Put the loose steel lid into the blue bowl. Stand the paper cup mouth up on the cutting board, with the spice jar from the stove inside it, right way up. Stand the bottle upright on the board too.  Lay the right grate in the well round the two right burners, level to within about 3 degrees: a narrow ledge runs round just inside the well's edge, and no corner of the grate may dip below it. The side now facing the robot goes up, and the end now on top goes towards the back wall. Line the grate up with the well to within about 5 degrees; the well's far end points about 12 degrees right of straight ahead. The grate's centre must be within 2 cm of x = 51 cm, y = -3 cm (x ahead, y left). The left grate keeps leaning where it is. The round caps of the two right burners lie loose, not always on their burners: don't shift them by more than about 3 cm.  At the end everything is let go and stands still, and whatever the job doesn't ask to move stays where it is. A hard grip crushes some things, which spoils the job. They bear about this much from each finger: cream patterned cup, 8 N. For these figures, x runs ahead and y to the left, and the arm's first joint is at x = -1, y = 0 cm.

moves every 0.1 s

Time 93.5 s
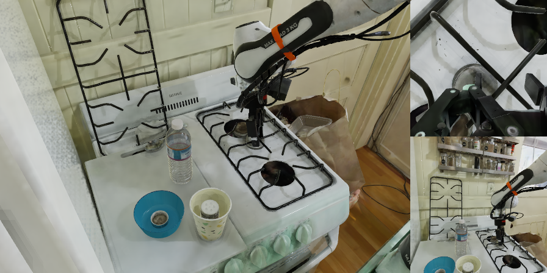C542 R540669428514595471466478409055e598537375

hold
R498478505
R496457509
R500437502
R505423492
R510419479
R516420471498499502500
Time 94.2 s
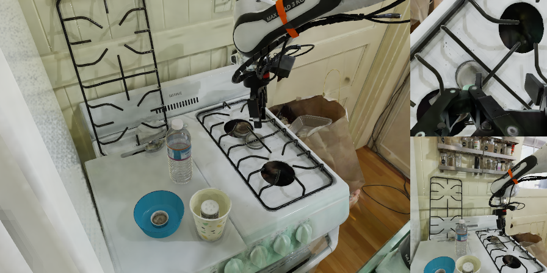C542 R541649429515595473464480409055e600531367

R514444474497499502500
R511468480498499502500
R507487485497498502500
R503497489496498502500
R501499491496499503500
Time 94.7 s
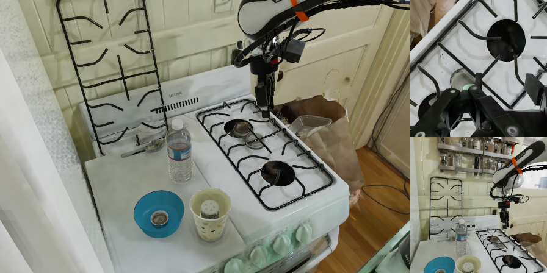C542 R544639425516595473464481409055e601525357

R500498493496499503500
R500497495497499503500
R499496497
R499497498
R499497499
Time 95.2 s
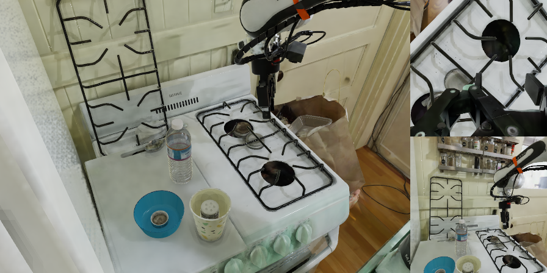C542 R544639424514595470466477409055e602525357

R500498499
hold
hold
hold
hold
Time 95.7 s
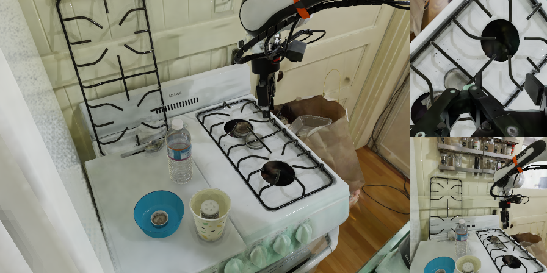C542 R544638423514595471466477409055e602525356

hold
hold
hold
hold
hold
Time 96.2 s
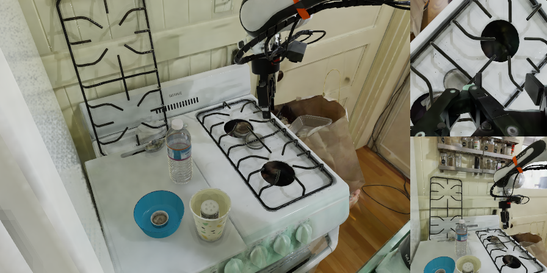C542 R544638423514595471466477409055e602525356

hold
hold
hold
hold
hold
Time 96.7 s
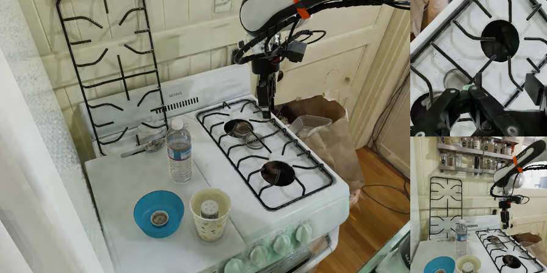C542 R544638423514595471466477409055e602525356

done
